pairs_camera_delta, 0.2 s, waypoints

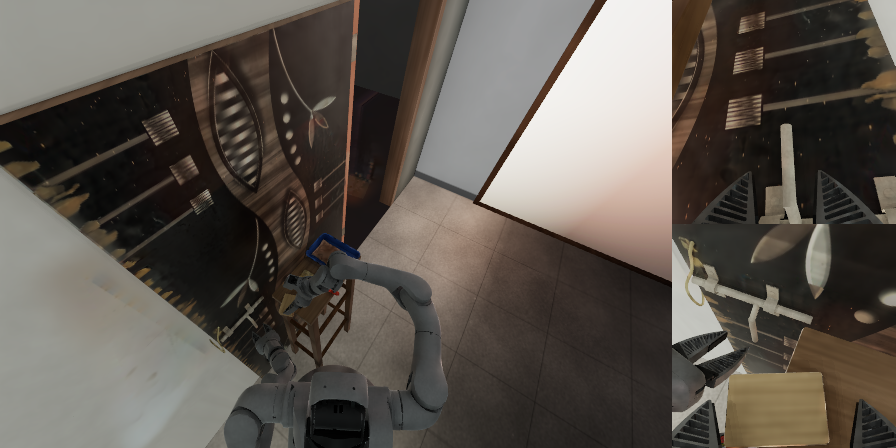R -194 327 1138, -50 44 75, 23 -76 60, 104. L -365 507 1264, -53 -8 85, -75 50 -42, 46. Camera 906, 1 -62 -78

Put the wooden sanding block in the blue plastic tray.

R: position x=-13 y=+20 z=+18 rotation rx=-0.6 ry=-0.5 rz=-0.8 grip=+1 | L: rotation rx=+0.1 ry=+0.0 rz=+0.1 grip=+1
